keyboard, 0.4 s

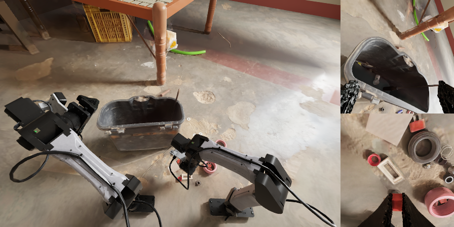R 97 750 249, -1 100 0, 59 0 81, 13. L -292 423 349, 12 49 86, 64 -71 31, 94. Camera 850, 0 78 62, 100 -1 0

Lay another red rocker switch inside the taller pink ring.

R> d79 f14 w33 i2 q27 x6
